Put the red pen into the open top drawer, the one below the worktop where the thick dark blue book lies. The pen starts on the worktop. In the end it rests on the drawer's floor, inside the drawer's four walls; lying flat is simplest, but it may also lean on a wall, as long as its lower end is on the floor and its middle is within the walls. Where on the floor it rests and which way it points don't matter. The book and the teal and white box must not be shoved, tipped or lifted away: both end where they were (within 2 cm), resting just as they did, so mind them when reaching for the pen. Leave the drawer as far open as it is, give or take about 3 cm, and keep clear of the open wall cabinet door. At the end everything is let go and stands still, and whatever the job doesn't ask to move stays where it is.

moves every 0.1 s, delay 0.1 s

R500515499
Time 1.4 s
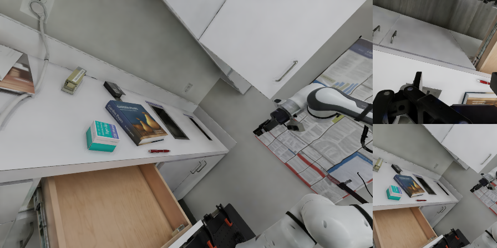C516 R619513426482598499459491409088e694451325

R500530497
R500531498
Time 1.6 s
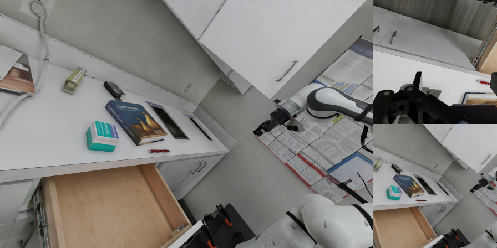C516 R619515426482598498459491409088e694451325

R501538498
R502542499
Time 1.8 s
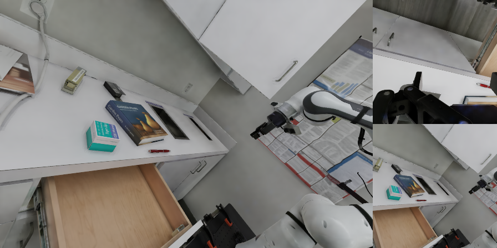C516 R618520425482598498459490409088e694451325

R503547498
R504536499
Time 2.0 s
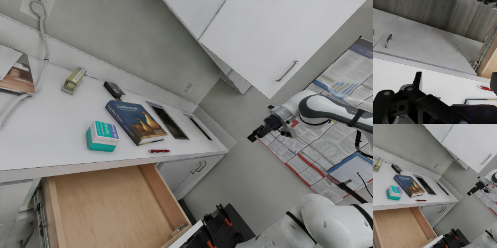C516 R618525425482598497459490409088e694451325

R504537499502498500500
R503539500503496500500
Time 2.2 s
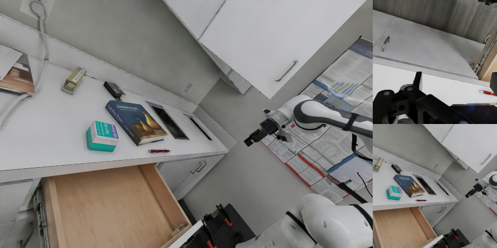C516 R617532424482598497459489409088e694450326

R503545500503494499500
R500549498503490499493
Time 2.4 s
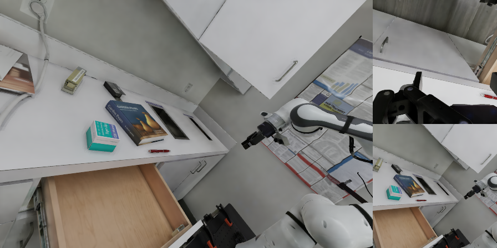C516 R617537423482598497460490409088e694450326

R496550497503486498493
R493547496503484498495
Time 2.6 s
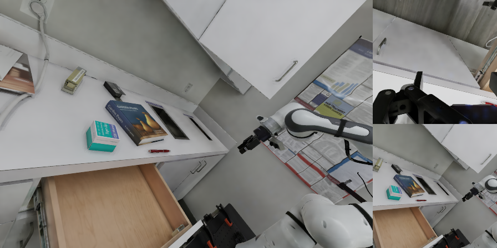C516 R617544423483598497464491407084e693450327

R486545495504482498495
R481544495504481498494
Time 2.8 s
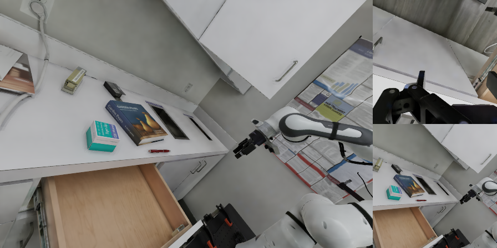C516 R616551421484599496472492404081e691448330

R480541495503482498500
R475538494503482498495
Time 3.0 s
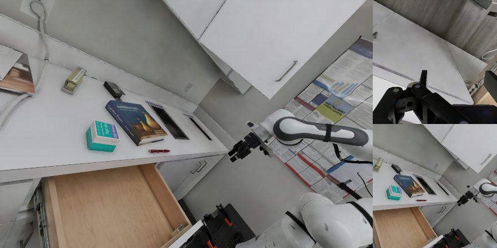C516 R613557420485599496480493402076e689447333

R471535494503481498495
R469532494503482498500
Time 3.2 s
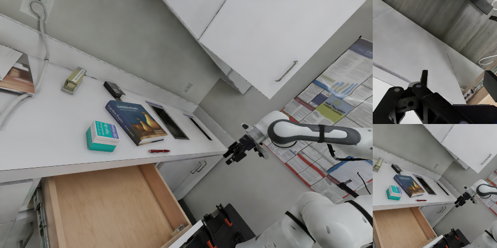C516 R609563418487599496489495401072e686446337

R464528493503482498494
R460524492502482498494
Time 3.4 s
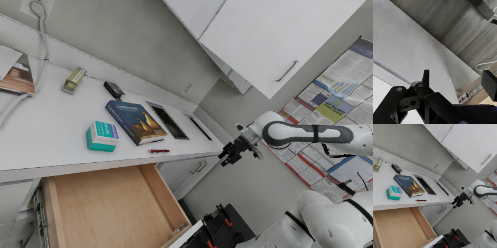C516 R605567417489599497498496400070e682445342

R458520493502483499500
R455515494502482499495
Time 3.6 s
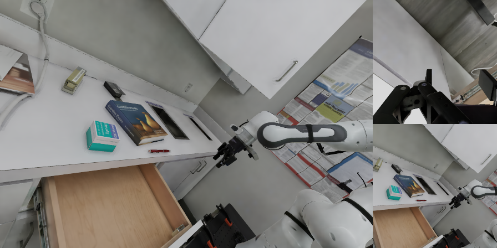C516 R600571415490599497507497400064e677444345

R452512495502482499495
R453509495502483498500
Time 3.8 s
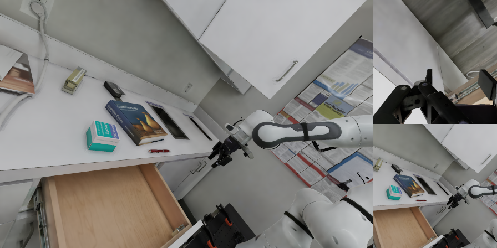C516 R593573413491600497516498401061e672443348

R451507495502483498495
R449506495502482498495
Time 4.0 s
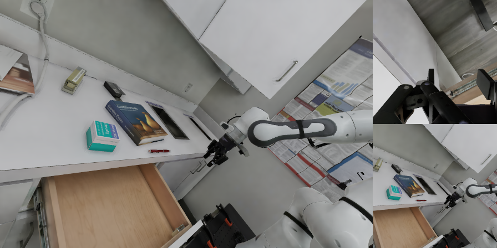C516 R587574411493600497525499403059e667443350

R450505496501483499500
R450505495501482499495
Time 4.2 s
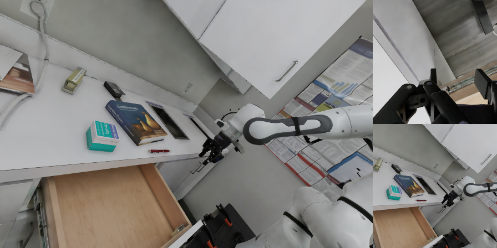C516 R580575409494600497533499406054e661443351

R450505495501482498495
R451505494501483498500
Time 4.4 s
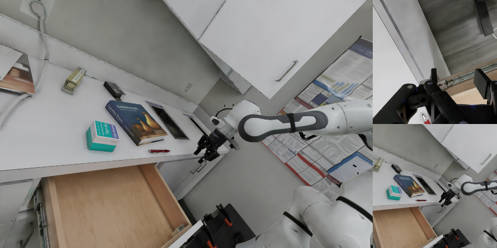C516 R573575408495600498542500409051e656443352

R451505493501483498494
R450505492501482497494
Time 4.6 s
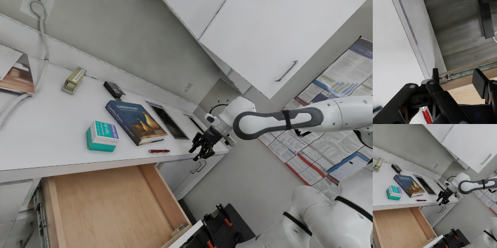C516 R566576406496600499549501413048e650444353

R452504492500483497500
R452504491500484497500
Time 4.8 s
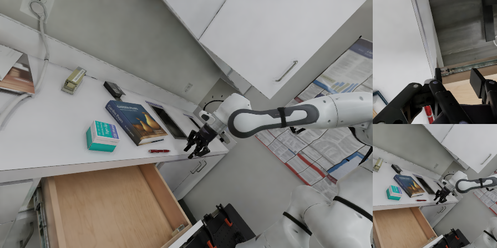C516 R559577405497600500557502418043e645445353

R455504492500487497500
R460503493499489498500
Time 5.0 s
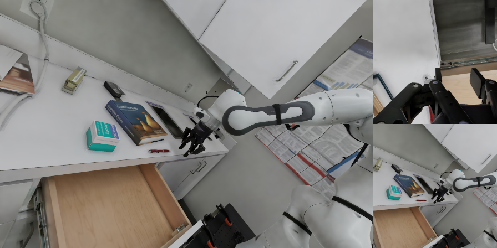C516 R553577403498600501563502423043e639446353

R466503494499491498500
R477501497499494499500
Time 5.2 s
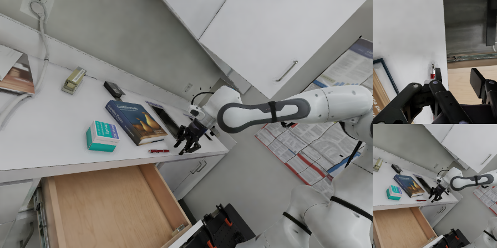C516 R547578402499600501567502426043e635448353

R481500497498497499500
R483499496
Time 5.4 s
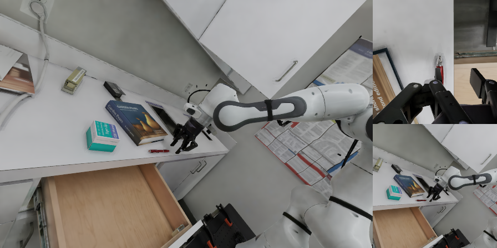C516 R544579401499600502569502428043e632449353

R484499495
R485499495
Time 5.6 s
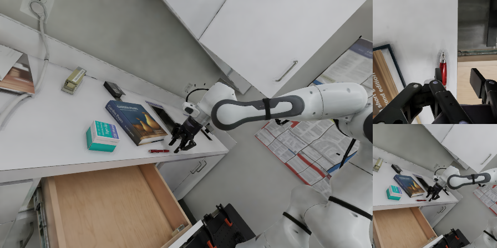C516 R542579401500600501570501428043e630450353

R486499495
R487499495
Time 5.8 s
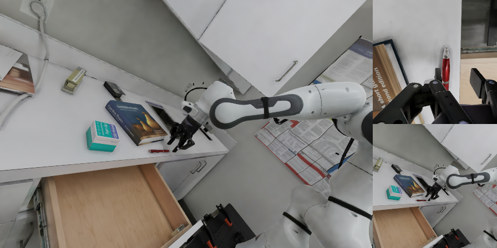C516 R540579401500600501570501429043e629450353

R487499495
R488499495
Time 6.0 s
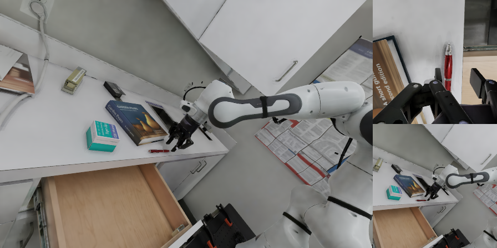C516 R538579401500600501570501429043e628451353

R491499495
R493499496
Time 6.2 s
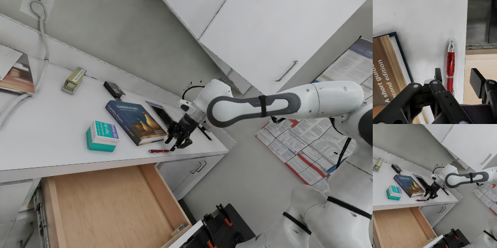C516 R537579400500600501570501429043e627451353

R496499496
R497498496
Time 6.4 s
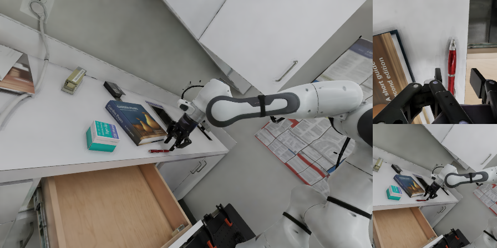C516 R536579400500600501571501429043e627451353

R498498496
R498498496
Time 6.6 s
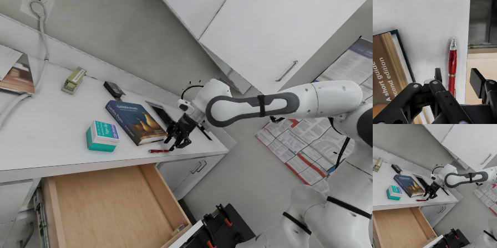C516 R536579400500600501570501429043e626451353

R498498497
R498499498
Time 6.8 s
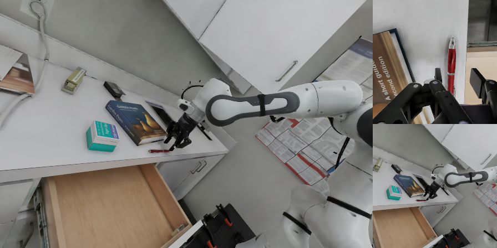C516 R536579400500600500570500429043e626451353

hold
hold
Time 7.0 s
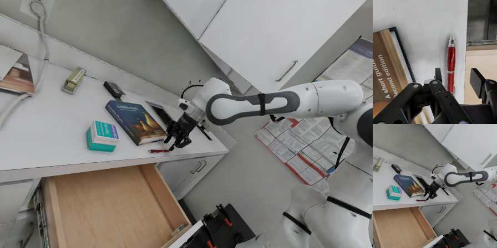C516 R536579399500600500570500428043e626451353

hold
hold
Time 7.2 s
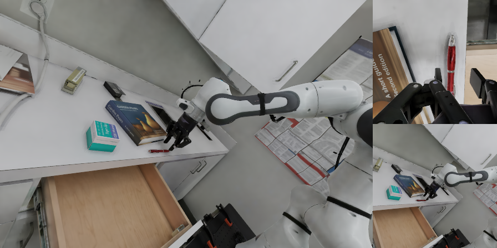C516 R535579399500600500570500429043e626451353

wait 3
R497506497500499500500
R494511495
R491514493501498500500
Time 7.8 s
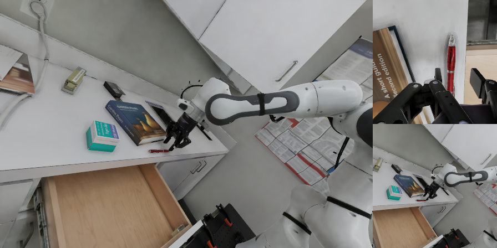C516 R535579399500600499570499429043e626452353

R491514495
R491514497
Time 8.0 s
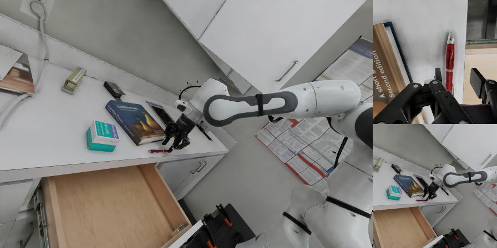C516 R535581397501600499571498430043e624452353

R493512500
R494511502
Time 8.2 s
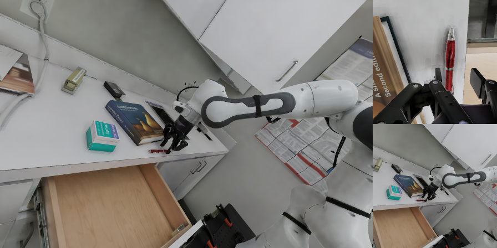C516 R534583396502600499572498430043e623453353

R494511502
R494511502
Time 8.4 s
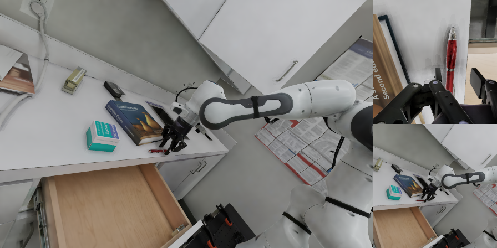C516 R534585396502600499572498430043e622454353

R494510502
R495507502
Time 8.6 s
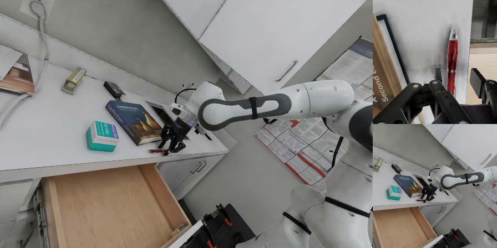C516 R534586396502600499572498430043e621454353

R496504502
R496502502
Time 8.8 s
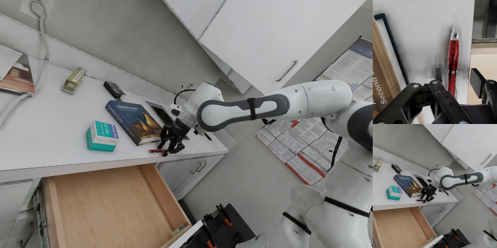C516 R533587396502600499571498430043e620455353

R496501502
R496501502
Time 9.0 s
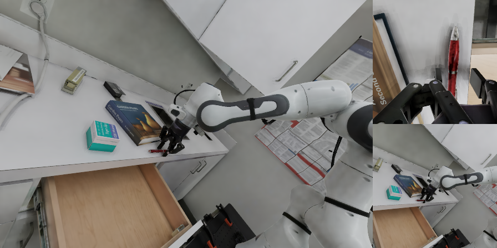C516 R533587396502600499572498430043e620455354

R498501502
hold
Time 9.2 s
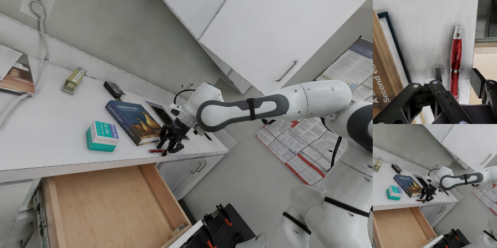C516 R532587396501600500572499430043e620455354

hold
hold
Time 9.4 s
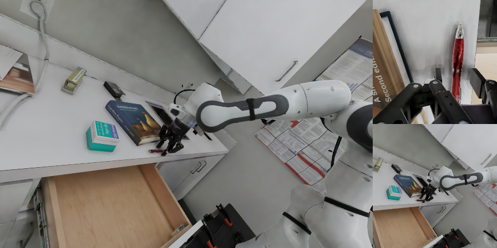C516 R532587397500600500572500430043e620455354

R502501499
R502500499
